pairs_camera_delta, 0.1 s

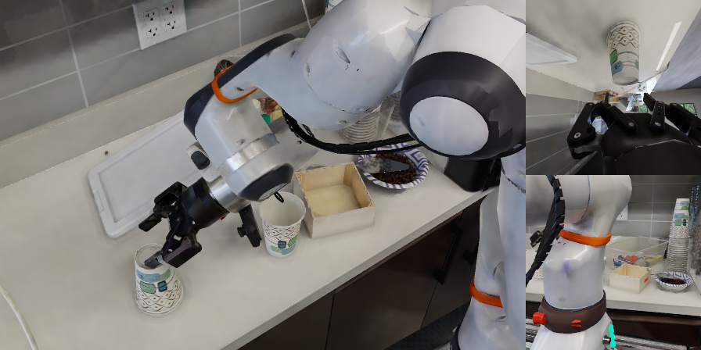R -197 119 1070, -77 56 32, 24 71 -66, 76. Camera 1021, 0 -69 -73

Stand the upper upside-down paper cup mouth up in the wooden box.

position x=-1 y=+11 z=+15 rotation rx=+0.1 ry=+0.2 rz=-0.2 grip=-1
